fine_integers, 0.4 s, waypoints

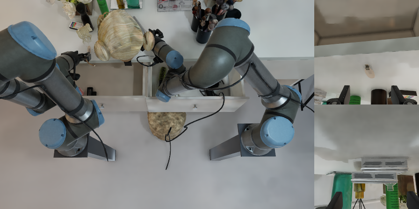R 567 109 59, 73 55 -42, -60 80 0, 87. L 452 421 66, 67 -13 -73, 16 99 -3, 61. Camera -160 16 1117, 30 1 -95, 0 -100 -1
56688,10851,5936,-6441,19201,4120,8750,45218,42124,6575,1720,23838,-1096,6078

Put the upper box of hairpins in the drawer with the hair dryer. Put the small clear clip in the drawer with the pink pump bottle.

60941,14271,3523,-6473,19196,4086,8740,49638,41098,2151,2701,23464,-1203,6118
